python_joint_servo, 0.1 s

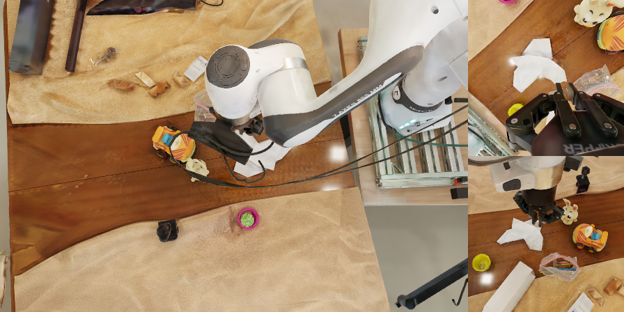R joints 25 5 -15 -129 1 130 131, 503 97 160, -6 -1 -100, 87 -50 -5, 17. Camera 525 344 974, -1 -21 -98, -100 5 0
arm.servo_j([0.444, 0.089, -0.254, -2.259, 0.011, 2.274, 2.280])
arm.gripper.move(0.017)

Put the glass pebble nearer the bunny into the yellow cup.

arm.servo_j([0.435, -0.005, -0.263, -2.391, -0.008, 2.319, 2.204])
arm.gripper.move(0.000)
